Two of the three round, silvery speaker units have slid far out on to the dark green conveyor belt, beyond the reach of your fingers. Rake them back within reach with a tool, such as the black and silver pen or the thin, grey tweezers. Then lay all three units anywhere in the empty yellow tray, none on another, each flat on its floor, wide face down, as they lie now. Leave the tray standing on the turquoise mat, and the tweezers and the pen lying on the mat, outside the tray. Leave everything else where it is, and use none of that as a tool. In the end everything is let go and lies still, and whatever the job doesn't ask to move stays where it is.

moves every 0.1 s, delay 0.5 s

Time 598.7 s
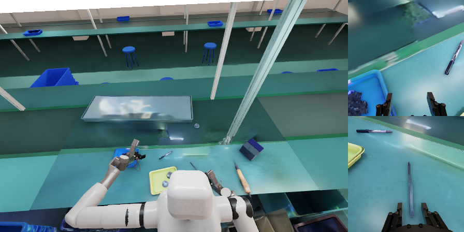C549 R548800352449550570581501559035e596740231 L426773387527577558591499459063e381704274

R500500500500500500500
R500500500
hold
hold
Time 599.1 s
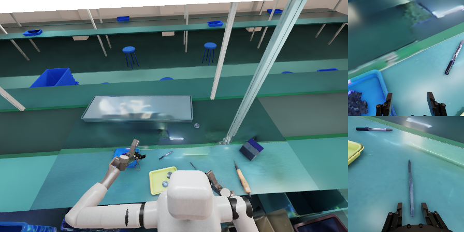C549 R548803352449550570581501559035e596741232 L426773387527577558591499459063e381704274

hold
R500500500500500500485
R500500500500500500485
R500500500500500500471
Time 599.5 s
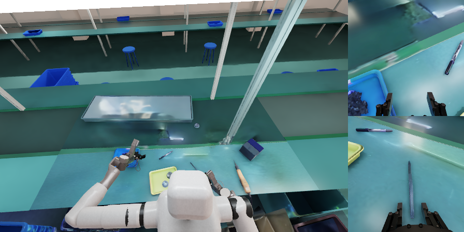C549 R547803353448549570581501559035e595742232 L426773387527577558591499459063e381704274

R500500500500500500478
R500500500500500500490
hold
hold
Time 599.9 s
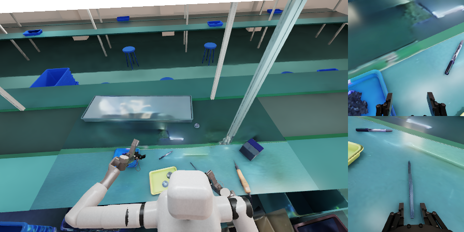C549 R547803353448549570581501559026e595742232 L426773387527577558591499459063e381704274

hold
R500487500
R500475500
R502467509501500499497
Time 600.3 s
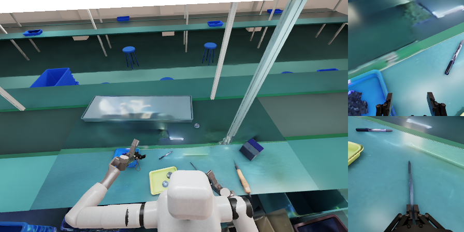C549 R547803353448549570581501559004e595742232 L426773387527577558591499459063e381704274

R504467517502500498497
R506477528503500497497
R507490535503500495497
R508496538503500495497
R504496524502499497497
R504497524502499497497
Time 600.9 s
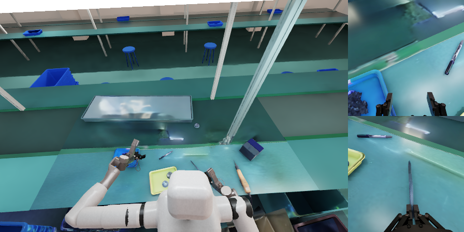C549 R548794355449550570581500559004e597741233 L426773387527577558591499459063e381704274

R506500531502500496497
R508498538503500495497
R504497525502500497497
R504498525502500497497
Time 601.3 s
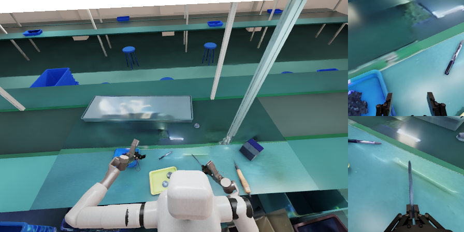C549 R551790367452551572581494558004e599747242 L426773387527577558591499459063e381704274

R506500531502499496497
R508498537503499495497
R506498525502500497497
R505498525501500497497
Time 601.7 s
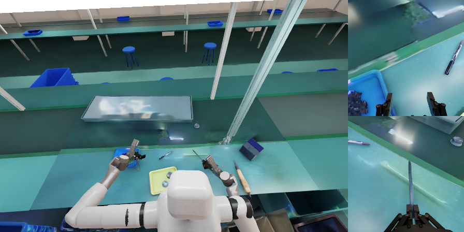C549 R554790377455552572580489558004e600751250 L426773387527577558591499459063e381704274

R506500531502500496497
R508497538503500495497
R505498525502500497497
R505497525502500497497
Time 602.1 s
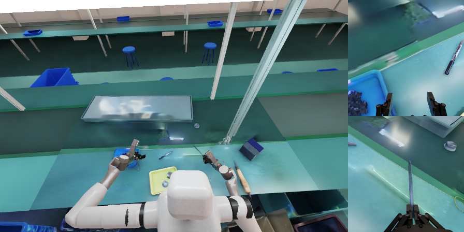C549 R557790389457553573579483559004e601754261 L426773387527577558591499459063e381704274

R506500531502500495497
R508498537502500495497
R504497525502500497497
R505497525502500497497
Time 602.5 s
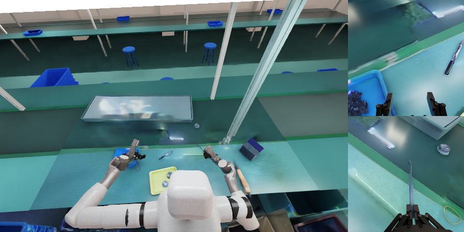C549 R560790401461554575578477558004e602756273 L426773387527577558591499459063e381704274

R506500531502499496497
R508498537502500495497
R505497525502500497497
R504497525502500497497
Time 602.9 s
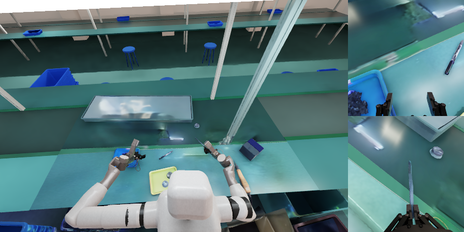C549 R563790412464554576577471557004e602756283 L426773387527577558591499459063e381704274

R506500531501500496497
R506498537502500496497
R504496525502500497497
R504497525502500497497
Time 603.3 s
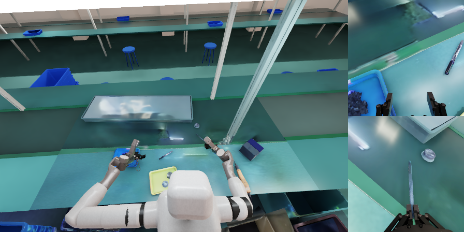C549 R566791423467555576575466557004e601755292 L426773387527577558591499459063e381704274

R506499532502500496497
R508498537502500496497
R504497525502500497497
R504497523502500497497
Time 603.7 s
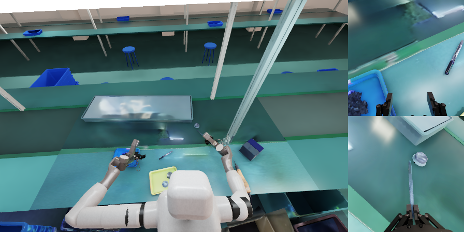C549 R569791435470555578573461556003e599752304 L426773387527577558591499459063e381704274

R504499525501500497497
R505498526501500497497
R503497522502500497497
R503498516
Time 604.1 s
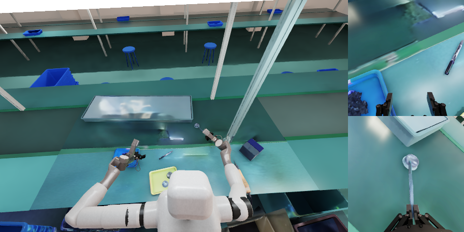C549 R572791445472555579571456556003e596749313 L426773387527577558591499459063e381704274

R502498513
R502498511501500499497
R501498510
R501499508500500499497
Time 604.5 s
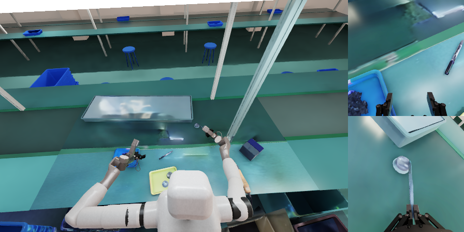C549 R575791456475555580568451555003e592743323 L426773387527577558591499459063e381704274

R501499508
R501498508501500498497
R501499507
R500499504
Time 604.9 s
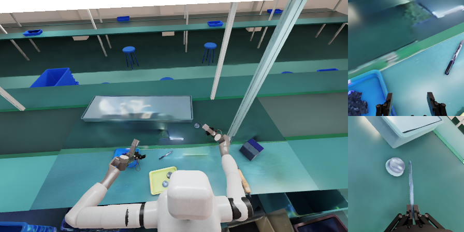C549 R576791460476555580567450554003e590739328 L426773387527577558591499459063e381704274

R500499502
hold
hold
hold
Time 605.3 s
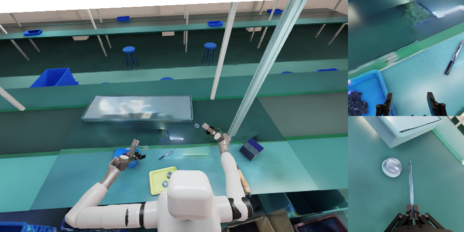C549 R577791463477555580566448554003e588736331 L426773387527577558591499459063e381704274

R500509500
R502519498500499500497
R497520497499498500497
R493514498500498500497
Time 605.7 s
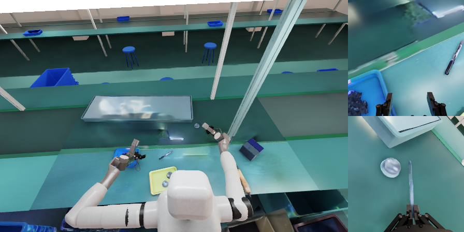C549 R577791464478555580566448554003e587735333 L426773387527577558591499459063e381704274

R484505496500493500497
R481502490499489500497
R478499486500485500497
R478501481500482500498
R479503477500481499498
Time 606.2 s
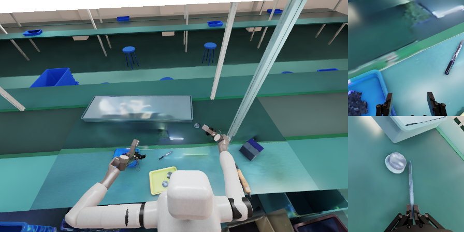C549 R576797463476555580565448555003e585733335 L426773387527577558591499459063e381704274

R481502477500482499497
R482501475500482500498
R483501473499482500498
R488500476500484500498
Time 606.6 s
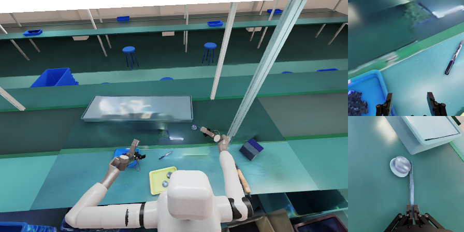C549 R567797459461554574554448566003e585732335 L426773387527577558591499459063e381704274

R490500479500486500497
R495501488499493499498
R498493497500497499497e506504496
R500486499501498500498
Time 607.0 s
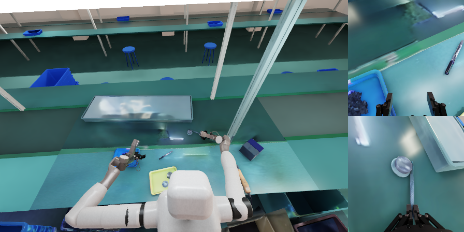C549 R557797449442554560533448579003e586731336 L426773387527577558591499459063e381704274

R503480503
R503475505e508499498
R502483505
R502494502e500497502
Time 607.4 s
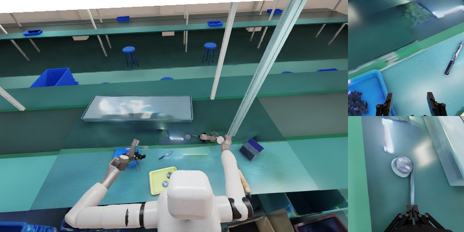C549 R553797442433555550520448583003e587730336 L426773387527577558591499459063e381704274

hold
hold
hold
R500501488498503503497
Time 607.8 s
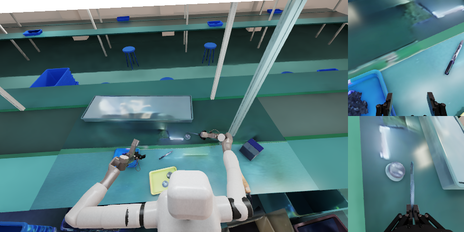C549 R553789443433555550519448583003e590732334 L426773387527577558591499459063e381704274

R499502476496506505498
R499507464495507505498
R499508460494508506498
R498507459494508506498
R498507459494509506498
R498506460495509506498
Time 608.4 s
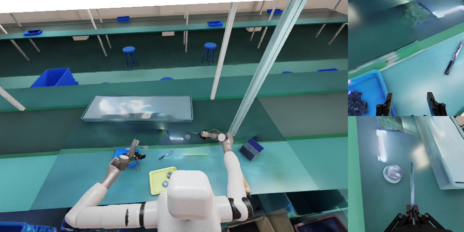C549 R553787443433554551522449583003e592734332 L426773387527577558591499459063e381704274

R498507460494508506498
R499506473496505504498
R499504473496505504498
R499503468495508506498
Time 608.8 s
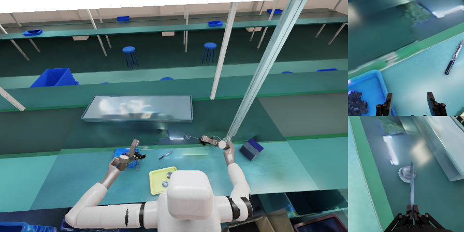C549 R552789427435552556538459583003e601747311 L426773387527577558591499459063e381704274

R498505461494509506498
R498506473496506504498
R497504473496505505498
R498503468495508506498
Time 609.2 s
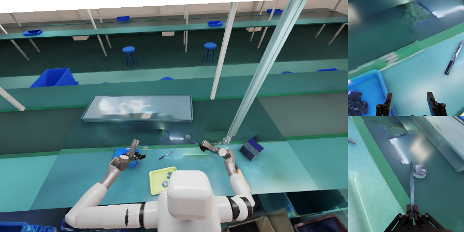C549 R551790415437550559550467580003e604752295 L426773387527577558591499459063e381704274

R497505461494509506498
R497505473496505504498
R498504474496506505498
R499503469495509506498
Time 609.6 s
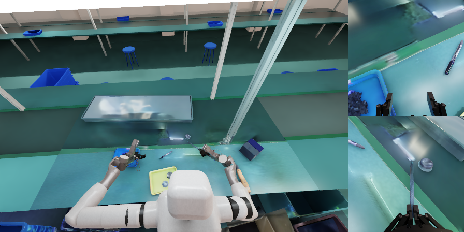C549 R550791403440549563560476576003e604754282 L426773387527577558591499459063e381704274

R497505461494509507498
R498504473496505505498
R499508478496504504498
R500510480496505503498
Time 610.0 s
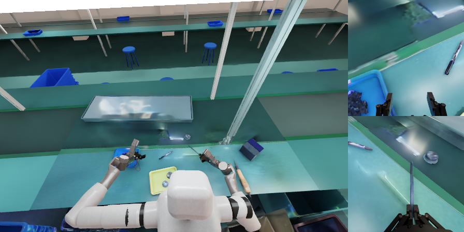C549 R549792392443549566569485571003e602755268 L426773387527577558591499459063e381704274

R498511480496505503498
R498509484497504503498
R499505490499502502498
R500506496
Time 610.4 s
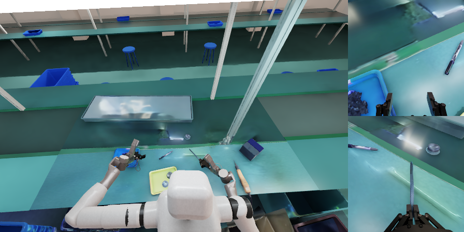C549 R548793380446548569577494564003e599754256 L426773387527577558591499459063e381704274

R501508499
R500510499
R499509500
R499508500
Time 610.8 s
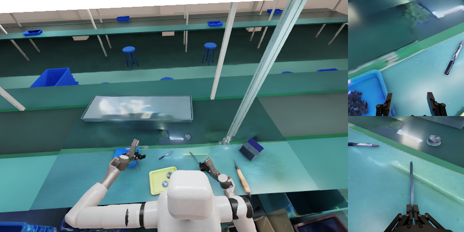C549 R547796374448549570580500560003e596753249 L426773387527577558591499459063e381704274

R500507500
R499507500
R499504500500501500526
R499501500500501500526
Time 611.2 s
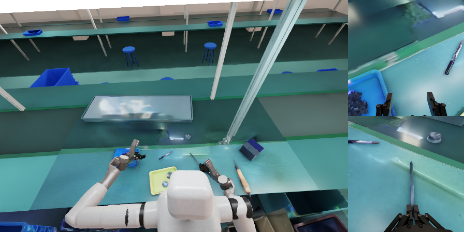C549 R547799373448549570581500559003e595752248 L426773387527577558591499459063e381704274

R499500499499500501519
hold
hold
hold
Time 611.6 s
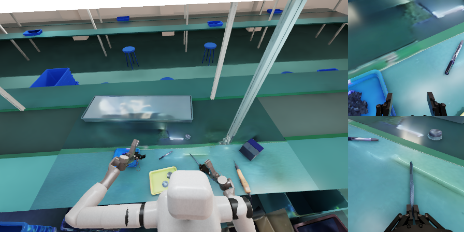C549 R547802373448549571581500559006e595753249 L426773387527577558591499459063e381704274

hold
hold
hold
hold
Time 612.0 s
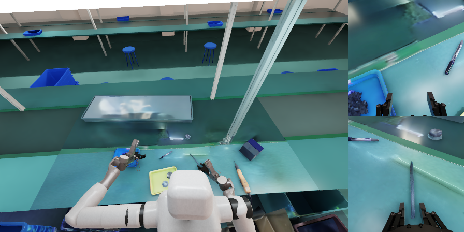C549 R547802373448549570581501559027e595753249 L426773387527577558591499459063e381704274

hold
R500489500
R500477500
R497468508500501499500
R495468515499502499500
R491477527499503498540
R488490535498504498540
R486496536498505499530
R487497536497505499512
R486498536497505498500
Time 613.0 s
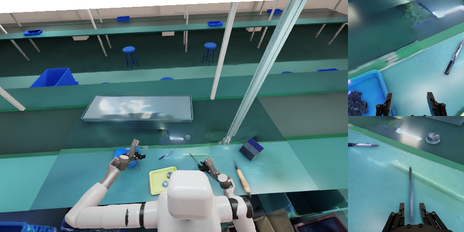C549 R547794374450551570582502558027e595753250 L426773387527577558591499459063e381704274

R487497539497505498500
R490497524
R491496525499502499500
R490501530497504498500
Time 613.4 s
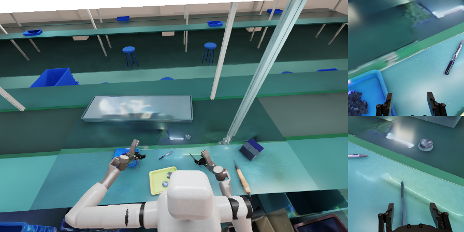C549 R544792387456556570585502552068e591759262 L426773387527577558591499459063e381704274

R486498537497505498500
R490497523498503499500
R489497524498503499500
R490501530497504498500
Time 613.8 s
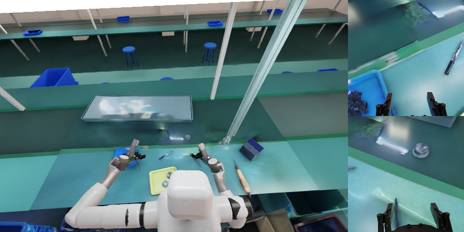C549 R541792399462561570588503547069e584762276 L426773387527577558591499459063e381704274

R485498537497504498500
R491497524498503499500
R490497523498503499500
R490501530496504498500e487488534
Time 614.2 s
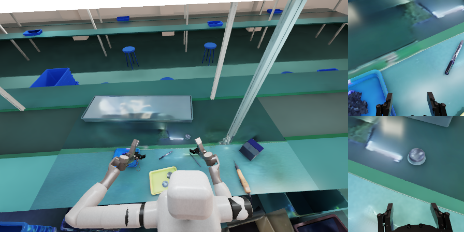C549 R538793410467565569591502541069e578763288 L426773387527577558591499459063e381704274

R486499536496505498500e484482541
R491496524499503498500
R490497521499502499500
R492500523497503499500
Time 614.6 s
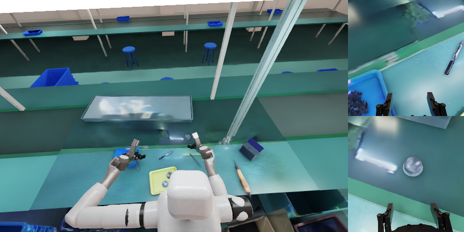C549 R535793420472568567593502537069e572761299 L426773387527577558591499459063e381704274

R491497524498503499500
R493496521499503499500
R494498516499502499500e498485520
R495498513499501499500e502487518
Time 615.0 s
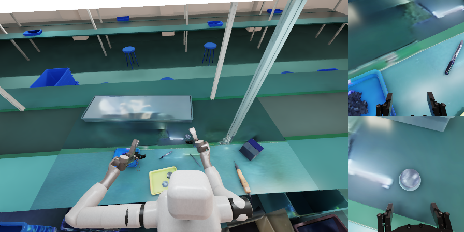C549 R532794431478573565595502530069e567756311 L426773387527577558591499459063e381704274

R498498512499501498500
R497498510
R495497508
R497498508500501500500
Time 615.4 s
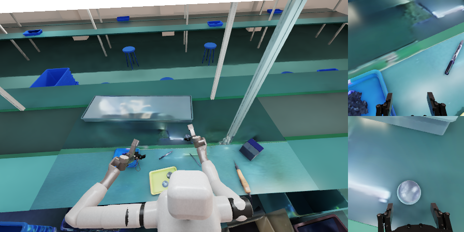C549 R529796439482576563597502526069e562750321 L426773387527577558591499459063e381704274

R497499508499501499500
R496498507e503490511
R497497505e505494507
R502498503
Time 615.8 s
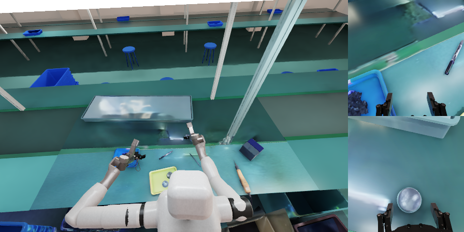C549 R529796443484577562597501524069e561745326 L426773387527577558591499459063e381704274

R501498501
R500498501
hold
R500504504
